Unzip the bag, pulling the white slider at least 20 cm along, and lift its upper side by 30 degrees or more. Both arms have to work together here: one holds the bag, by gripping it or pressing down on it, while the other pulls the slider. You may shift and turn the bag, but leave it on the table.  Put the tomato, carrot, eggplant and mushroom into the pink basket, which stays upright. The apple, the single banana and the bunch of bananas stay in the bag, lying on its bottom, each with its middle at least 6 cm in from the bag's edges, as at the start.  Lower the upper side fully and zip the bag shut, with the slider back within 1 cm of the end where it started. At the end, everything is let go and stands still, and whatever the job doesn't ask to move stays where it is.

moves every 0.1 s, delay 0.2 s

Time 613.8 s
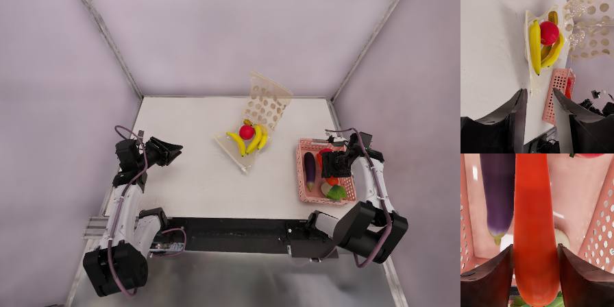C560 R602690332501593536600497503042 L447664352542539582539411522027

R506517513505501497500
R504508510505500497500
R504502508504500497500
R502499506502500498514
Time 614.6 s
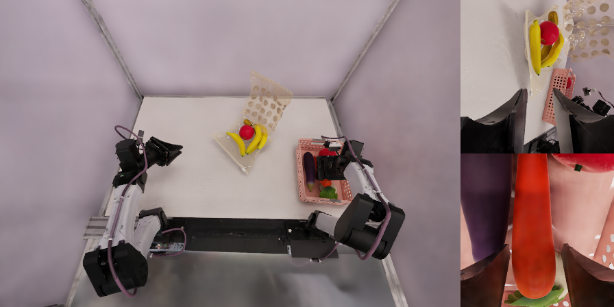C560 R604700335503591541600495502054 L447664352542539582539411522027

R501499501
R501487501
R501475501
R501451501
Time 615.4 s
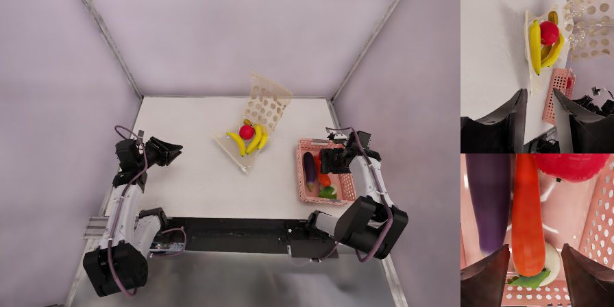C560 R606687339505590544600493502054 L447664352542539582539411522027

R482473534504484509500
R479490552506479512500
R478494563509475513500
R479488572515474512500
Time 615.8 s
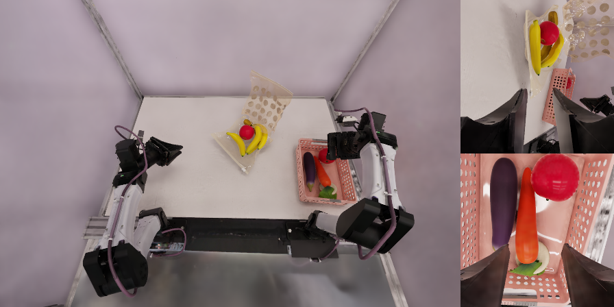C560 R604671347500587549600495508054 L447664352542539582539411522027

R480481578520474511500
R479479579522473511500
R478478580522473512500
R475479577522472512500
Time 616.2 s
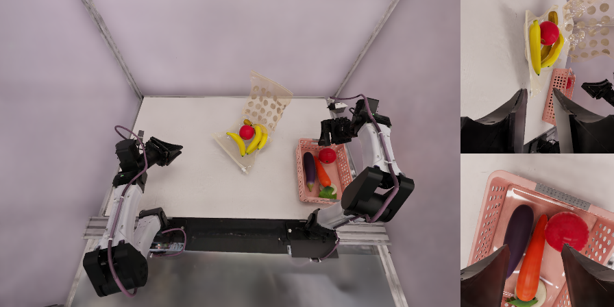C560 R600672367480582553596506528054 L447664352542539582539411522027

R472478574522472512500
R465478567521473512500
R459476562520474511500
R452476556519475511500
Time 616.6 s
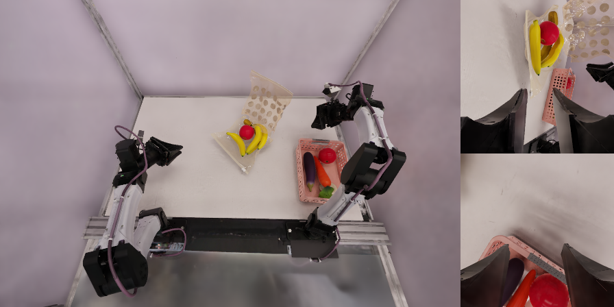C560 R595670390459570559587509549054 L447664352542539582539411522027

R447476551518476511500
R444478547517477511500
R443478545516478511500
R444478544516479511500
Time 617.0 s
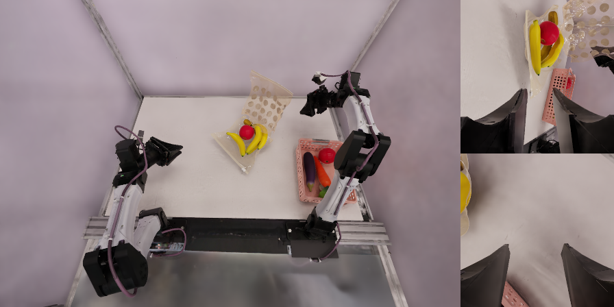C560 R582667408442557558574508567054 L447664352542539582539411522027

R444478543515479511500
R461482527511484509500
R477486512507490507500
R491491496501494505500
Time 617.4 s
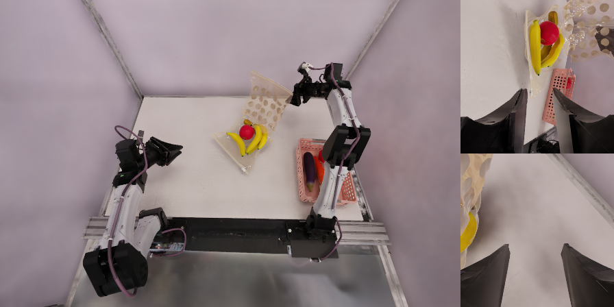C560 R566663424428544553560502580054 L447664352542539582539411522027

R498488494501497504500
R500489495501497504500
R500489495501497503500
R501490495501498503500
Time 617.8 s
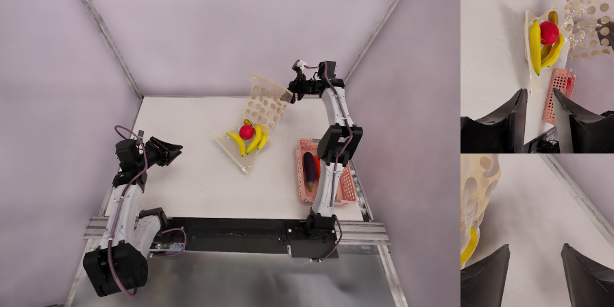C560 R561663426424541550555501583054 L447664352542539582539411522027

R502491496
R502494498
R501496498
R499496498
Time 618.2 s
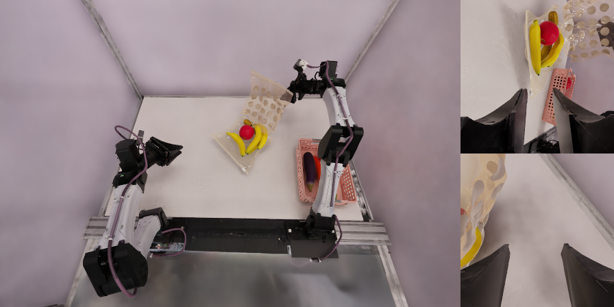C560 R561661425422539548553502585054 L447664352542539582539411522027

R499497499
R499497499
R499497499
R499497499
R499497499
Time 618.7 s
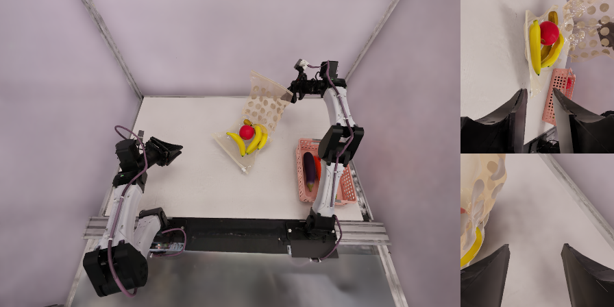C560 R562661425421538548553503585054 L447664352542539582539411522027

R499497499
R499497499
R500498500
hold
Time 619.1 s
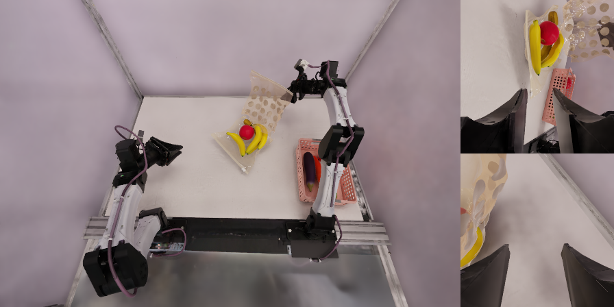C560 R562661425421538548553503585054 L447664352542539582539411522027

hold
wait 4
R487488490
R474475479
R461467468501498499500
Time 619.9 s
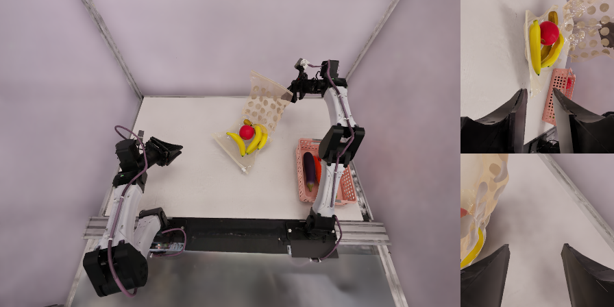C560 R561660425421538549553503585054 L447664352542539582539411522027

R450456464504495498500
R445462463505488496500
R447477464502483495500
R450500462498479493500 L518509494501501499500
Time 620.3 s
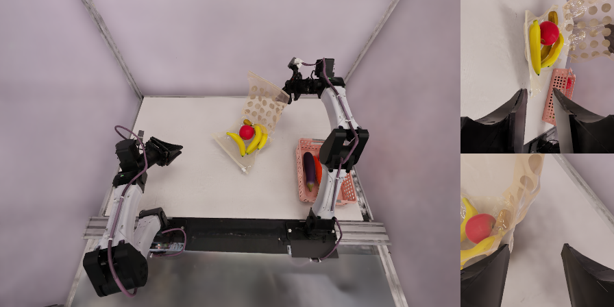C560 R550651414420539545550503587054 L447664352542539582539411522027

R451514459496476492500 L536519488502502497500
R451531457494474491500 L552528482503503495500
R450544456492472491500 L555528482504501494500
R452555457492471492500 L550523489505497493500
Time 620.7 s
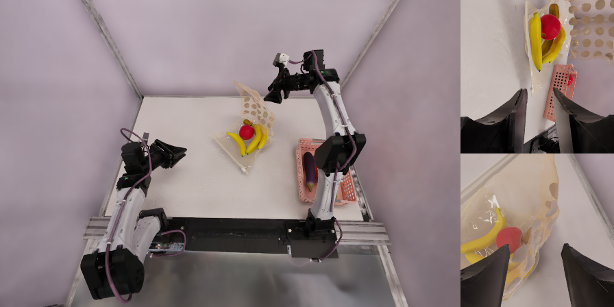C560 R534642403415542532533495594054 L454668349546539580540410520027

R455558458493471492500 L547520494506494493500
R461563460494471493500 L546518496507492492500
R465567462494471493500 L546515498509491491500
R471575466493475494500 L546515500509490490500
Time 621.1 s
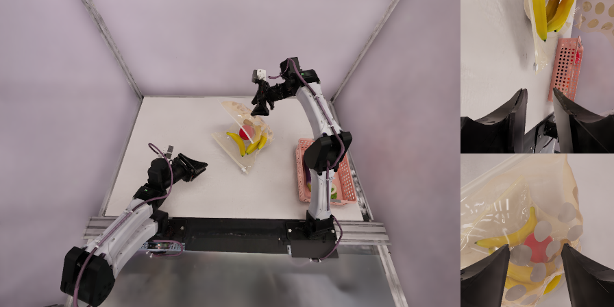C560 R519652390414550508506495600054 L474680339556536574539409516027

R477580469493478494500 L546510501510490488500
R489576475491485493500 L544501505512490485500
R499566484493491492500 L545492507514491482500
R508560492493496489500 L538481516514491481500
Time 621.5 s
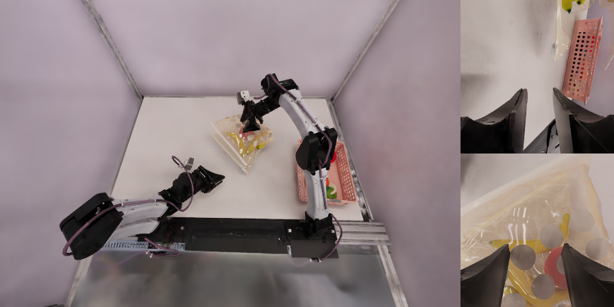C560 R510669379419556486483500599054 L490696332557541571543411516027

R515560494492499485500 L535476523513491481500
R521563493490500481500 L532472531512492481500
R527574489487501476500 L529480530509494485500
R527572490487502476500 L518487520506496490500
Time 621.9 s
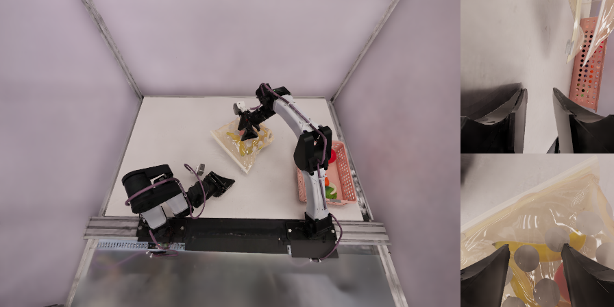C560 R508677376421557480477502597054 L501702334557534575538408512027

R527568490487502477500 L509487513504496492500
R527562491487503479500 L503486509503496494500
R527560492487503479500 L500489507502496495500
R527560492487503480500 L500492507502497496500
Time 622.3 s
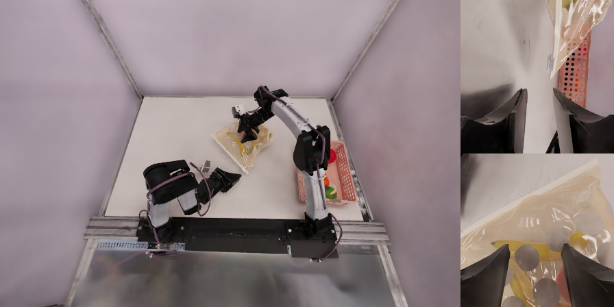C560 R508680375423560479476502597054 L507700338558526578531405509027

R527560492487503480500 L500492506502497496500
R526560492487503480500 L500494506501497497500
R526560492487503480500 L500497504
R526560492487503480500 L499499503
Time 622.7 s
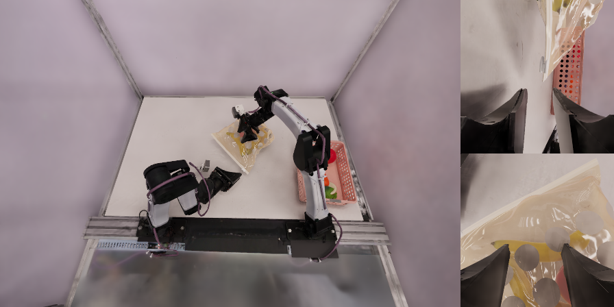C560 R508680375423560479476502597054 L507698339557523579528404508027

R526560492487503480500
R527560492487503480500
R527560492487503480500
R526560492487503480500
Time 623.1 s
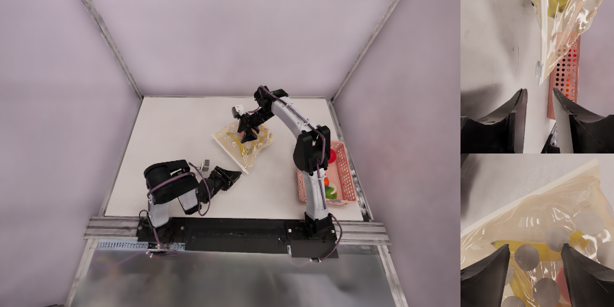C560 R508680375423560479476502597054 L507698340556522580526404508027

R527560492487503480500
R527560492487503480500 L505503503
R526560492487503480500 L508505506
R526560492487503480500 L509505506
R526560492487503480500 L508509505
R527560492487503480500 L506511504499501503500
R527560492487503480500 L507511504499501503500
R526560491487503480500 L505510503499501503500
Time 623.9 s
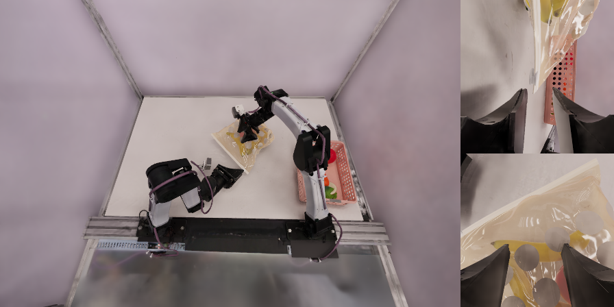C560 R508680375423560479476502597054 L510697342556520581525403507027

R526560491487503480500 L505510502499502503500
R526560492486503480500 L506510502499502503500
R527559492486503480500 L506511503499502503500
R526560491486503480500 L505510501499502503500
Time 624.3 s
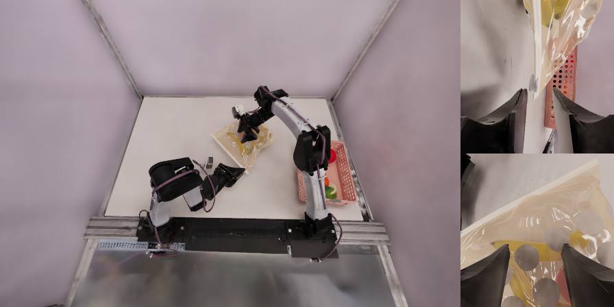C560 R508680375423560480476502597054 L511698344555520581524403507027

R527559492486503480500 L503510498499502503500
R526559492486503480500 L502509497499502503500
R526559492486503480500 L502509497499502503500
R527559492486503480500 L502508497499502503500
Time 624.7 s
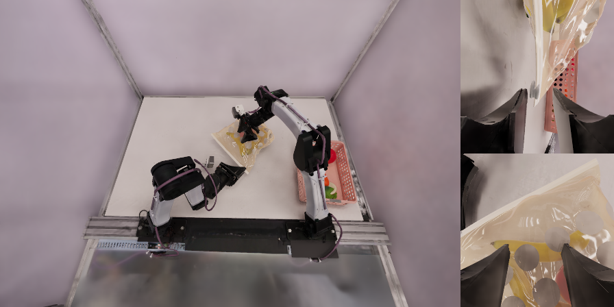C560 R508680375423560480476502597054 L512698346555520581524403507027

R526559491486503480500 L502507496499502503500
R526559491486503480500 L501507496499502502500
R526560491486503480500 L501505497
R527560492486503480500 L501504497
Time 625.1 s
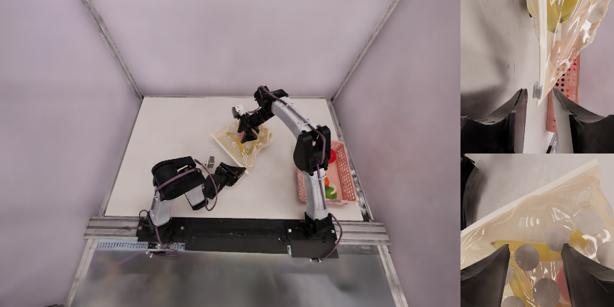C560 R508680375423560480476502597054 L512699346554521581525404508027

R527559492486503480500 L501500498
R527559491486503480500 L501498499
R527560491486503480500 L501498499
R526560492486503480500 L501498499
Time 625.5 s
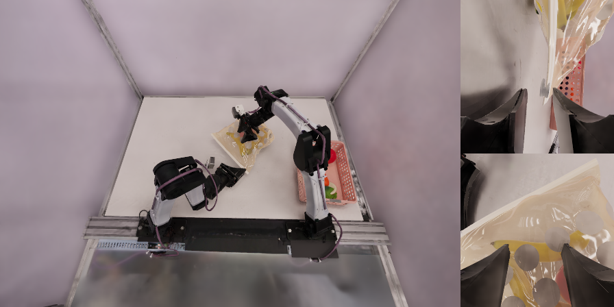C560 R508680375423560480476502597054 L513701345555523580527404509027

R527560492486503480500 L500498500
R527559491486503480500 L500498500
R526559491486503480500 L500498500
R527560492486503480500 L500498500
R526560492486503480500 L500498500
R526559491486503480500 L500498500
R526559491486503480500
R526560491486503480500 L500499500500500500480
R526560491486503480500 L500499499500500500480
R527560492486503480500 L500500499500500500486
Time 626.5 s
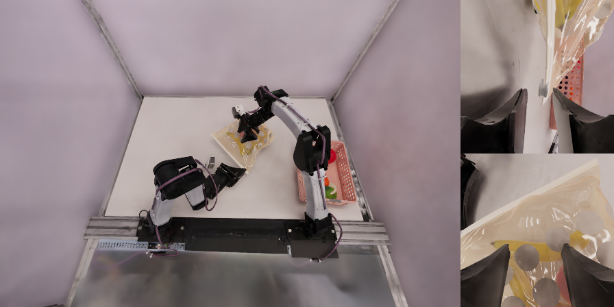C560 R508680375423560480476502597054 L513700345555522580527404508024

R527560491486503480500 L499504499499500502494
R527559491486503480500 L499504499499500502494
R526560491486503480500 L499504499499500502494
R526560491486503480500 L499503499
R526560491486503480500 L499503499
R527559492486503480500 L499503499
R527560492486503480500 L499503499
R527559492486503480500 L499503499
R526560491486503480500 L499503499
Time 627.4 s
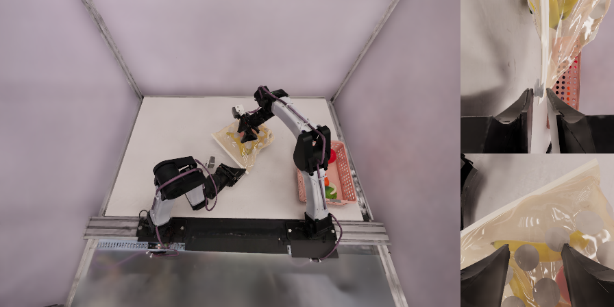C560 R508680375423560480476502597054 L513699345556521580525404507013

R526559491486503480500 L499503499
R526560491486503480500 L499503499
R527560491486503480500 L499503500
R527560491486503480500 L499503500
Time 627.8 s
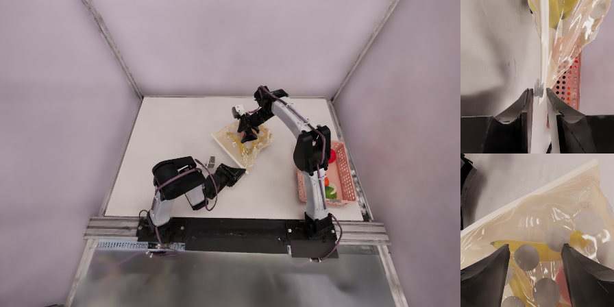C560 R508680375423560480476502597054 L513699345556521580526404508013

R526560491486503480500 L499503500
R527560491486503480500 L499503499
R526560491486503480500 L499503499
R527560491486503480500 L499503499
R526559491486503480500 L499503500
R526560491486503480500 L499503500
R526560491486503480500 L499503500
R526560491486503480500 L499503499
R527559491486503480500 L499503500
R527560491486503480500 L499503500
R526559491486503480500 L499503499
R526560491486503480500 L499502499
R526559491486503480500 L499502499
R527559491486503480500 L499502499
R526559491486503480500 L499502499
R526560491486503480500 L495502504
R526559491486503480500 L491501509
R526559491486503480500 L482499519
R527560492486503480500 L475498528
R527559492486503480500 L470497534
R526559491486503480500 L469497536
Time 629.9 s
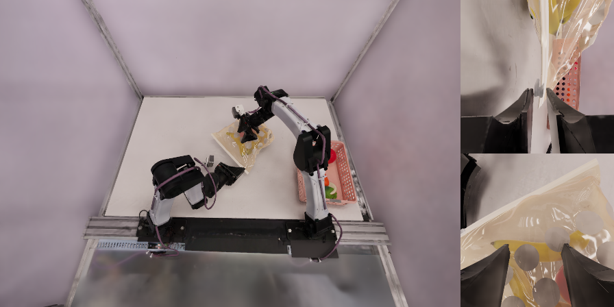C560 R508680375423560480476502597054 L511699347556521580526404508013

R526559492486503480500 L469497536
R526560492486503480500 L469497536
R527559492486503480500 L469497536
R526559492486503480500 L469497536
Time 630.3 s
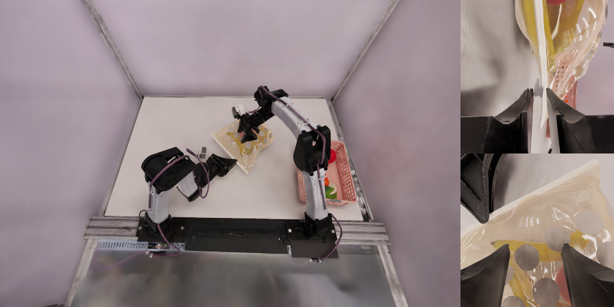C560 R508680375423560480476502597054 L502698358556521580525403507013

R526559492486503480500 L469497536
R526559492486503480500 L469497536
R526559492486503480500 L469497537
R527559491486503480500 L469497537
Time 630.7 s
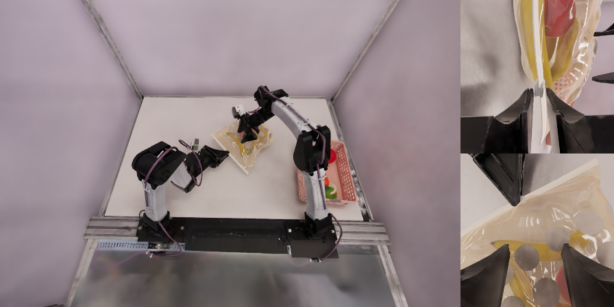C560 R508680375423560480476502597054 L493696368556520580525403507013

R527559492486503480500 L469497538
R526559492486503480500 L470497537
R526559491486503480500 L471498536
R526560491486503480500 L474498533
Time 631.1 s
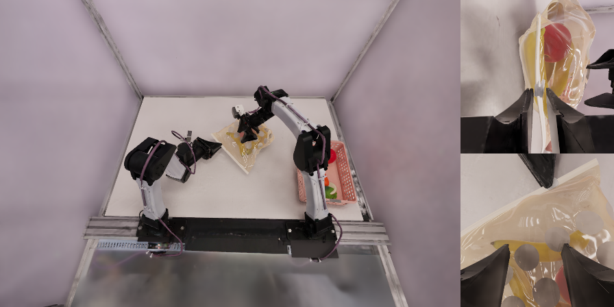C560 R508680375423560480476502597054 L484694378556521580525403507013

R527560492486503480500 L478499529
R527559492486503480500 L485500521
R527559491486503480500 L487501518
R527559491486503480500 L489501516
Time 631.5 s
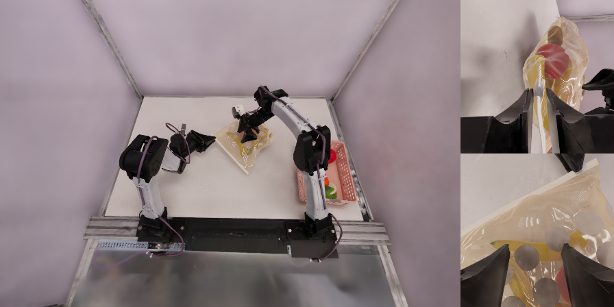C560 R508680375423560480476502597054 L477693386557521580525404508013

R527560491486503480500 L487501518
R527560491486503480500 L488501518
R526559491486503480500 L489501517
R527560491486503480500 L487501517
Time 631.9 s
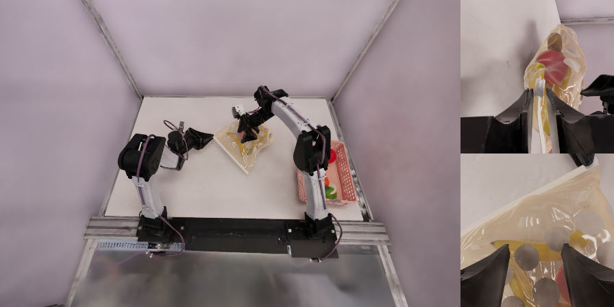C560 R508680375423560480476502597054 L475693389557522579525404508013

R527559491486503480500 L486501518500497500490
R527560491486503480500 L484500519500496500490
R527559491486503480500 L484500519500495500490
R527559490485503480500 L485500518500494501490
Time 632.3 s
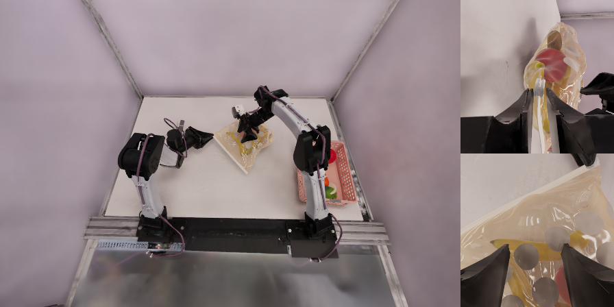C560 R508680375423560480476501597054 L475693390560522577525404508013

R527559490485503480500 L485500517501494501490
R527559490485503480500 L485500517501493501490
R527559490485503480500 L485500516501493501490
R527559490485503480500 L485500516501493501490
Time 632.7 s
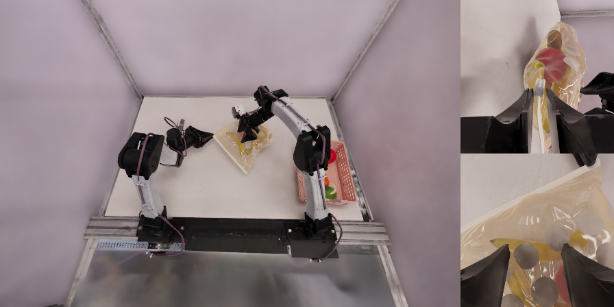C560 R508680375423560480476501597054 L475693390561522576525404508013

R527559490485503480500 L485500516501493500490
R527559490485503480500 L485500515501493500490
R527559490485503480500 L485500515501493500490
R527559489485503480500 L485500515501493501490
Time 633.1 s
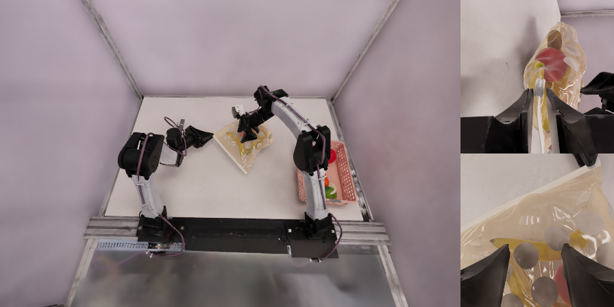C560 R508680376423560480476501597054 L475693390562522575525404508013

R527559490485503480500 L485500515501493501490
R527559489485503480500 L491501507501492501514
R527559489485503480500 L497502500501492501514
R518539494488502487500 L490501493501492500515
R510519498492501495500 L486495488502494500500
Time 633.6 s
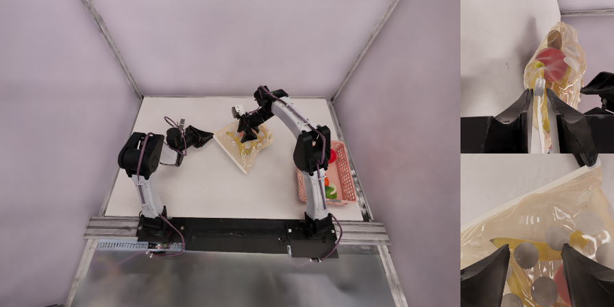C560 R508680376423560480476501597054 L474693391561523576526404508019

R504500500495501500500 L478488479502496499506
R498483502498500506500 L472481475502498499505
R502470497498500506500 L467467472504499498512
R507459491497500506500 L469448472509501497509
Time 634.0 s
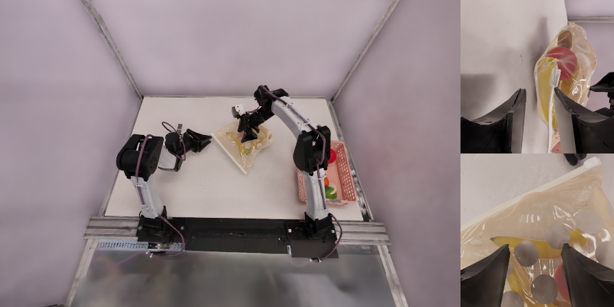C560 R508679376423561480476501597054 L470698385556528578527405515031

R516457478496500504500 L473437469513503497515
R524456468495500504500 L475439466512504498510
R528455461496499503500 L486455475510505498507
R530457457496499503500 L496470485507506498500
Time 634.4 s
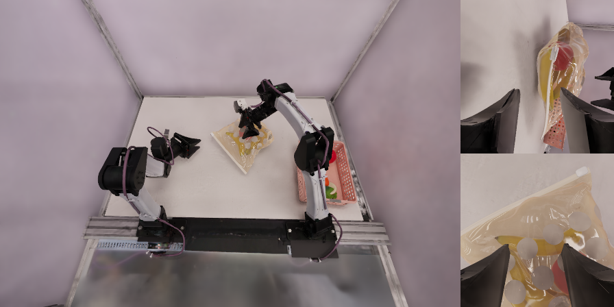C560 R510671375421559482477499597054 L458690376552529581526405518046

R520474468495499503500 L505482493506506498500
R512491478493499502500 L506487496505505498500
R504502488493498502500 L504483499507504498500
R501507493493498502500 L504481500508504498500
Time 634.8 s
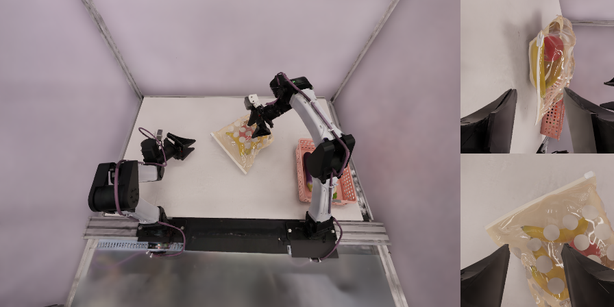C560 R518657366421559484477496597054 L455685371553528580526405516050

R500507495493499502500 L503482501508503498500
R500507496493499502500 L501482502508502499500
R500507497494500502500 L500484504508500499500
R500508499495500501500 L499487503506500499500
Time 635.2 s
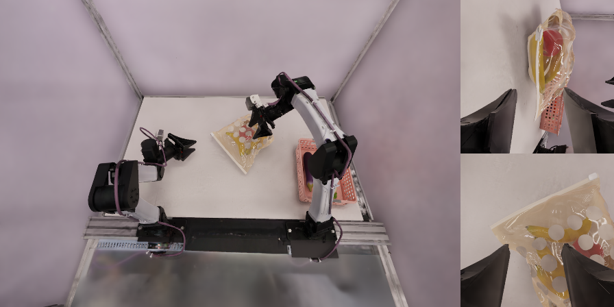C560 R519656364420558483476497597054 L456685370556527578526404515050

R499508500496500500500 L499490503504499500500
R499506501 L499495501
R499503501 L499498501
hold
